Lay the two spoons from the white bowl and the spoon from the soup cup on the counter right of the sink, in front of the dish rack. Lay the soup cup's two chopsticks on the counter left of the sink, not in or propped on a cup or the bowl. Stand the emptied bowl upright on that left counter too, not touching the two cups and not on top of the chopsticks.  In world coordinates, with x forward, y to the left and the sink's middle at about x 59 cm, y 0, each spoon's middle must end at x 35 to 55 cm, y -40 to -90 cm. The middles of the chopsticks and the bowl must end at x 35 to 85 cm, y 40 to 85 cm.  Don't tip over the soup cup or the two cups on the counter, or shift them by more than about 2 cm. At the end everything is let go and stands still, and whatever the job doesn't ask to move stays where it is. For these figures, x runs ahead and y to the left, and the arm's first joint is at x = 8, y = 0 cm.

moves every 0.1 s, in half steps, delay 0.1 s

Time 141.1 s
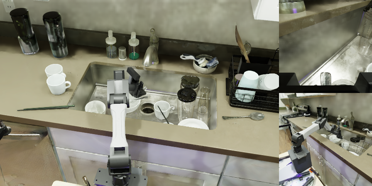C543 R508779552580534549553499415037

R502504501
R500504500
R500504500
hold
hold
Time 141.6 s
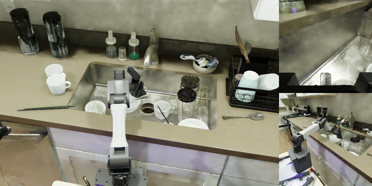C543 R508780552579535550553500415037

hold
R500502497500500500463
R500502497500500500463
R500502497499500502478
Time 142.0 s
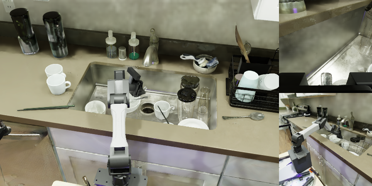C543 R508779552579535550554500416020

R501504496499500502484
R501504496499500502484
R501504496497500500484
R501492496496500499490
R501482496493500496490
R497454495486500491490
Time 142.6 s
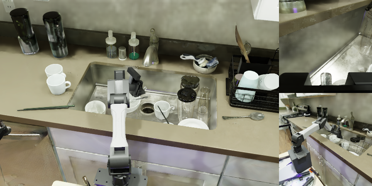C543 R508780552579535550554499416017

R494422498483502489490
R484388500484502484490
R477356509491502482490
R475352518501502483490
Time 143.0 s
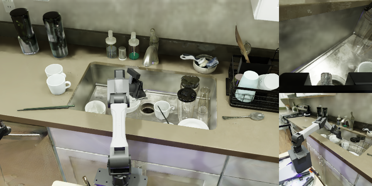C543 R509781546581541542553481418017

R469350531511500486490
R471368536518500491490
R476390532518500494490
R481408529517500496490
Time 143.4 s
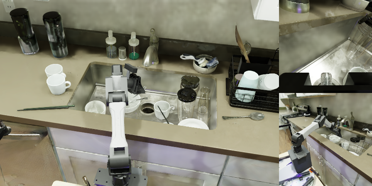C543 R507772545582540541552474419017

R484414526517500496490
R483414527517500496490
R484414526517500496490
R484422526515500497490
